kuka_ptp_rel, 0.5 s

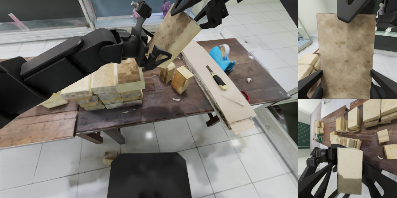R joints -73 38 53 -110 -113 -53 66, 553 -79 392, 15 67 -72, 27 -73 -63, 78. L joints 52 -34 -61 110 64 -5 -30, 533 -30 319, 33 -90 -27, -94 -35 3, 80. Torso joints 59. Base. Camera 215 25 545, 51 -3 -86, -2 -100 2

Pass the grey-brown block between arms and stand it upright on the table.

R: PTP_REL {A1 0.47, A2 -0.55, A3 0.17, A4 0.00, A5 0.23, A6 -0.07, A7 -0.66}
R: GRIP(70.4)
L: GRIP(77.9)
